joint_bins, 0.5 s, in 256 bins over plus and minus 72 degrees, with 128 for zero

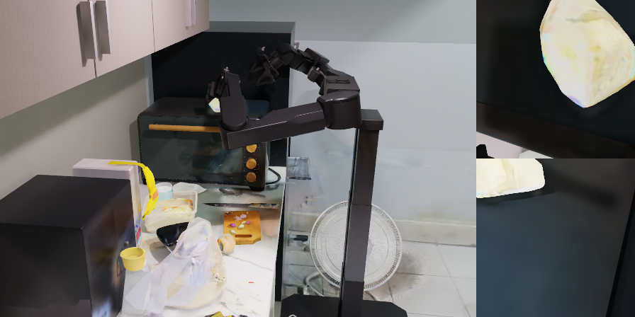R joints -106 77 75 -140 -76 -31 81, 341 -288 463, 77 2 -63, 35 -85 40, 99. L joints 80 -17 -66 96 66 -3 -64, 476 -96 391, 39 -65 -65, -92 -28 -27, 75. Camera 134 1776 839, 13 -93 -34, -99 -14 0

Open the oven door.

128 128 128 128 128 128 128 253 128 109 124 139 107 99 145 196
